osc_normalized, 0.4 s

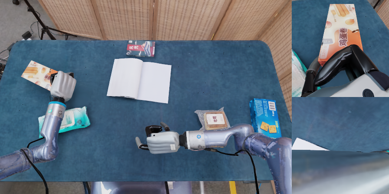R 366 -38 132, 42 27 -87, -53 85 1, 97, tips -34 68 137, -44 152 145, -40 75 88, -58 70 83, -71 71 70. L 563 348 121, 36 50 -79, 90 -41 16, 81, tips 5 79 134, 18 150 147, 25 77 92, 37 78 76, 51 81 63. Camera 222 -16 833, 38 0 -93, 1 -100 1

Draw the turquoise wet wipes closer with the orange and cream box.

[0.000, 0.000, 0.000, 0.000, 0.000, 0.000, -1.00, 0.000, 0.000, 0.000, 0.000, 0.000, 0.000, 0.000, 0.000, 0.000, 0.000, 0.000, 0.000, 0.000, 0.000, 0.000, 0.072, 0.013, -0.250, 0.277, 0.076, -0.051, 0.32, 0.000, 0.000, 0.000, 0.000, 0.000, 0.000, 0.000, 0.000, 0.000, 0.000, 0.000, 0.000, 0.000, 0.000, 0.000]
